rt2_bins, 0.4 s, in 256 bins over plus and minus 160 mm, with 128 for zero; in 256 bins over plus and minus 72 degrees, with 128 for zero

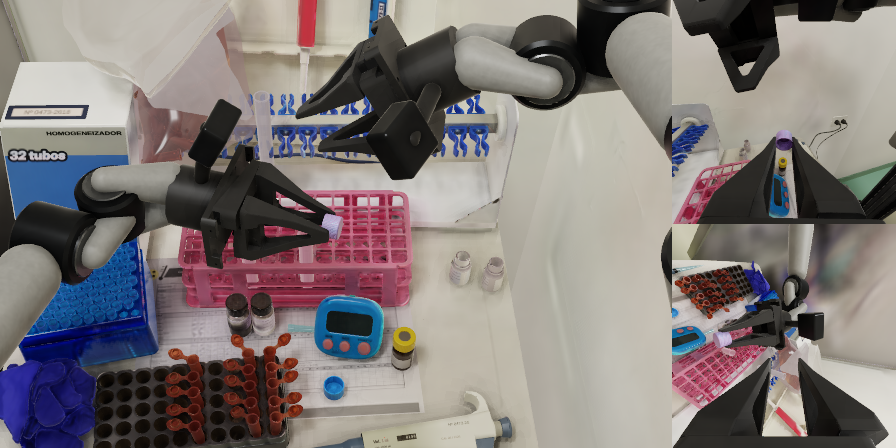R 530 -22 282, 7 84 -54, 31 50 81, 33. L 493 -19 196, -32 -95 0, -95 32 4, 19. Camera 13 -6 786, 63 -4 -78, -6 -100 0

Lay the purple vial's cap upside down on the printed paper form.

0 134 123 132 126 133 127 147 107 114 100 173 105 113 222
